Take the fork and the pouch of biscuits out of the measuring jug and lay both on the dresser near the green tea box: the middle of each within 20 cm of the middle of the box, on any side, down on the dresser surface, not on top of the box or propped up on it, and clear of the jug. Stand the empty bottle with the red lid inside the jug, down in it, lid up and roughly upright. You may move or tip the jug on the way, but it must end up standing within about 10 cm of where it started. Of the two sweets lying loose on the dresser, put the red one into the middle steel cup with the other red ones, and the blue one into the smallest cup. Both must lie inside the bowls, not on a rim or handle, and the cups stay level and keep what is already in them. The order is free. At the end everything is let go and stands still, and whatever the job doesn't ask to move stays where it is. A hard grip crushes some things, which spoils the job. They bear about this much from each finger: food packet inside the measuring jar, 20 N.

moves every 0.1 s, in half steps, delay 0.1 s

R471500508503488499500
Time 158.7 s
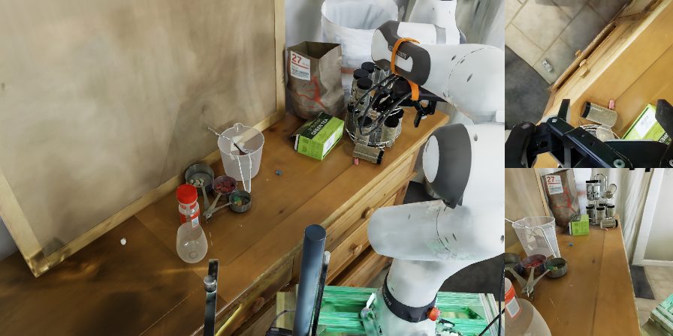C545 R594710498494600499400494506088e593625381

R441500515507474500500
R443500516507474500500
R429500519510468499500
R422500522512464500500
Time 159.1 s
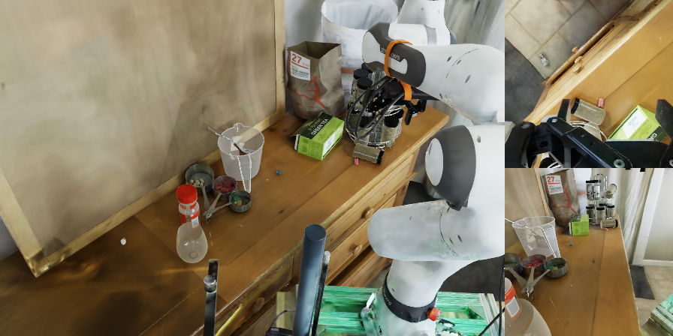C545 R587710500495600500400495496088e593625381

R431502520511468502500
R423502521512464503500
R419500525511460505500
R430500522510466504500
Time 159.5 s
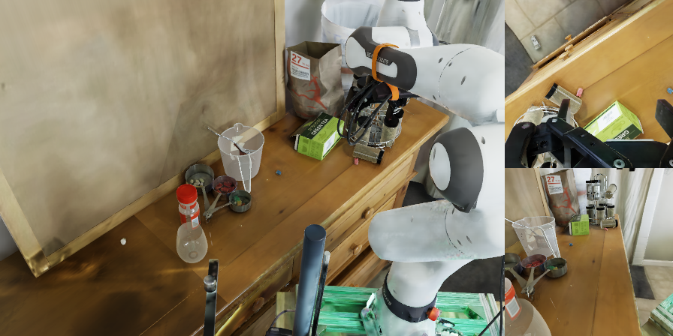C545 R575709503494600505403496476088e595625382

R424500523511464505460
R418496526511460505460
R427494525510464506460
R421492528510462506460
